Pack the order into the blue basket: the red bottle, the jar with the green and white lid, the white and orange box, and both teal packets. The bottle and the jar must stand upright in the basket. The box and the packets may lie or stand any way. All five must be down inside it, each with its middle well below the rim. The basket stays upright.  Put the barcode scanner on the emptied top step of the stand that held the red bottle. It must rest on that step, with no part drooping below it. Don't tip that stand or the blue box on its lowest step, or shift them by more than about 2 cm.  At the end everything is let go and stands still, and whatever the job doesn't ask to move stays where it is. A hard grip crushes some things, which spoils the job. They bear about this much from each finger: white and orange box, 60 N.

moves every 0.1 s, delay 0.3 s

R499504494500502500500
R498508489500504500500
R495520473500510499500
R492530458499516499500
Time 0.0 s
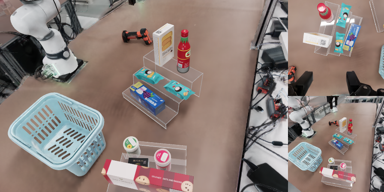C548 R484570430493600505450501413063e378510470

R488543441499522499500
R486551431499526499500
R485556426499529499500
R485558426499530498500
R486557428498530498500
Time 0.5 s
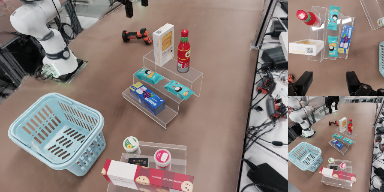C548 R481580415495600505435500424063e380511467

R487556430499530498500
R488554431499530498500
R489554430499530498500
R489554428499530498500
R490554427499530498500
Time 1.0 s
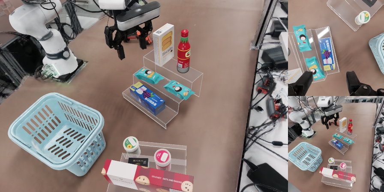C548 R475599388497600503414499450063e384514459

R492553425498530499500
R493552423498531499500
R495550426498529499500
R497549429499527499500
R500546445499521499500
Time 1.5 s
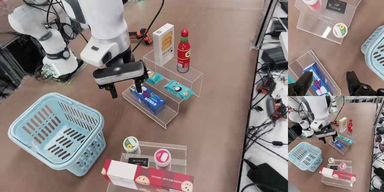C548 R468622358499600502401499489063e392523446

R503544459499515499500
R506535476499509499500
R508525487500505499500
R507512494500503499500
R506502496500503498500
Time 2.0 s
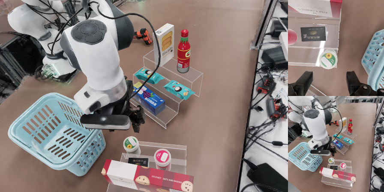C548 R465639340499600501401499512063e400534435

R504498496500503498500
R504497497
R502498498
R502499498
hold
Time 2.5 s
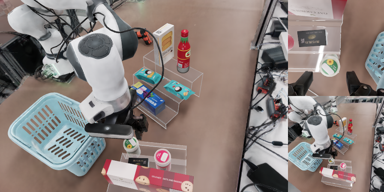C548 R466644338499600500401499514063e402538433

hold
hold
hold
hold
hold
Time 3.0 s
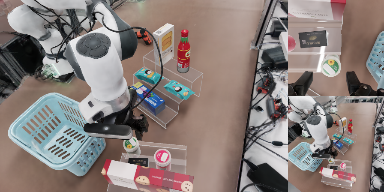C548 R467643337500600501401500516063e402538433

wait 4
R501505501
R501510501
R501520501
R501528500
R500527500
R499523500
R498513501
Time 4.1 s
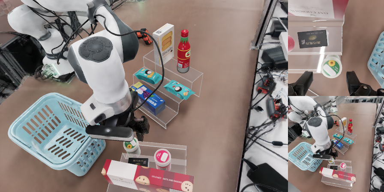C548 R467647337500600501401500516063e403539432

R498505501
hold
R499498501
R499498502
R499498502
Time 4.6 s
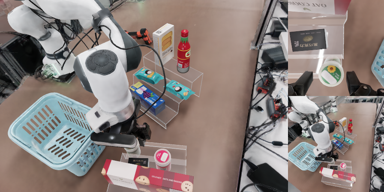C548 R468654337499600501401499516063e404542431

R498498502
R498499502
R498499503
R498499503
R498498503
R498498503
R499498502
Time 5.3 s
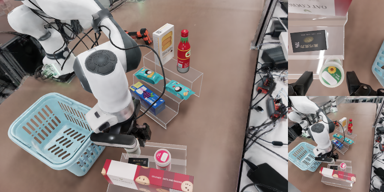C548 R468654337500600500401500517063e404542431

hold
hold
hold
hold
hold
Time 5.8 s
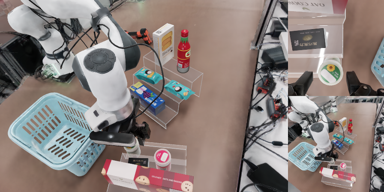C548 R467653338500600501401500517063e403541431

R500504499
R500508499
R500512499
R500515499
R501516498
R502516497
R502513496
R502510496
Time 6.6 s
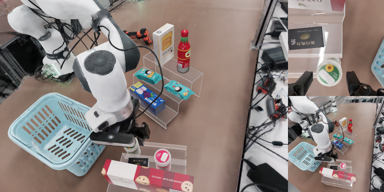C548 R467655338500600501401500516063e403541431

R502508495
R503506495
R503506495499499500460
R503505495499499500460
R502505496500500500460
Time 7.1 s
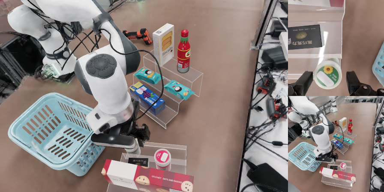C548 R466658339500600501401500516063e404542431

R502503497500500500460
R501503497500500500460
R501503497500500500460
R501496497500500501460
R501489497
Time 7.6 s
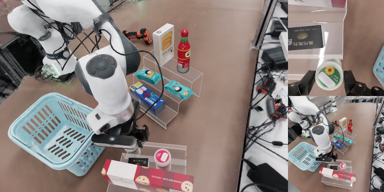C548 R467658338500600500401500516053e404542431

R501468497
R501448497
R499421498
R495402499
R481392502499503501490
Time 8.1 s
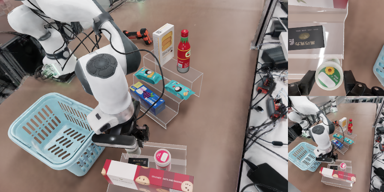C548 R468656338501600501401500515053e403541431

R469392504499505502490
R443412508500509503490
R423432511501513504490
R407456514501515504490
R397473518501517503490
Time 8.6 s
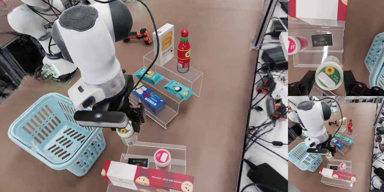C548 R467625335503600500401503516053e398533435

R394487523502517503490
R395494525501517502490
R403498525500516501490
R409499524499515500490
R428504523499513500490
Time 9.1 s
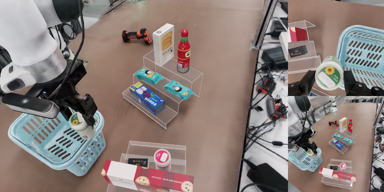C548 R435611334501600500406500533053e385522442

R444509521499510500490
R467512519499507501490
R483513516499504501490
R493507513499503501490
R496501511
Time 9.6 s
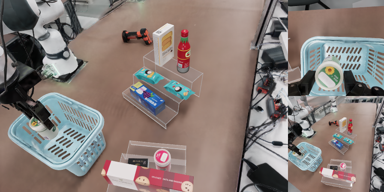C548 R405613336501600501412500547053e373515449

R497496509
R497494508
R497493508
R497493508
R497494508
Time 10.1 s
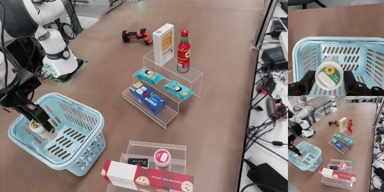C548 R403618338501600502412500548053e372514450

R498495507
R498497505
R499499502
hold
R499502498
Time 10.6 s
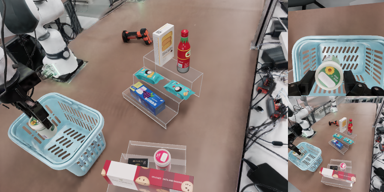C548 R403616340500600500413500550053e370513451

R499502498
R500501498
R500501497
R500501497
R500501497
R500501498
R500501498
R500501498
R500501498
R500500498
R500499498
R501499498
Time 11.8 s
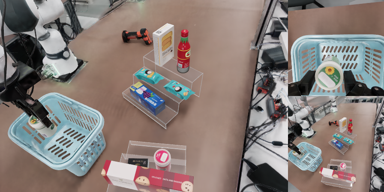C548 R402616341500600500413500550053e370513452

hold
hold
hold
hold
hold
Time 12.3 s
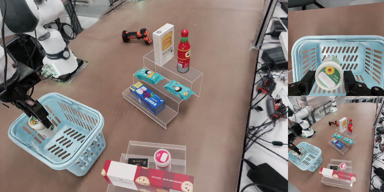C548 R402616340500600500413500550053e370513452

R500505501
R500511500
R501528499
R502543498
R503559498
R504568498
R504572498
R504572498
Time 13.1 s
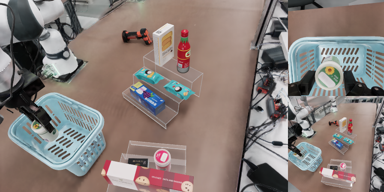C548 R402625339499600500414499550053e373515448

R504568498
R504563498
R503551498
R503541499
R502529500500499497490
